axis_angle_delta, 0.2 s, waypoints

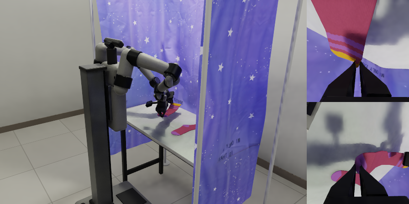R 322 -54 90, 21 20 -96, 74 61 29, 9. L 543 111 91, 59 7 -80, -49 82 -29, 9. Camera -733 -1428 823, 55 76 -34, 81 -58 0

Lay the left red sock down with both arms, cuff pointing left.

right position: 1.4 -0.3 0.3; rotation: -0.07 -0.06 1.00 8.8; gripper: 0.0
left position: -2.1 3.8 0.2; rotation: 0.12 0.10 0.99 10.2; gripper: 0.0
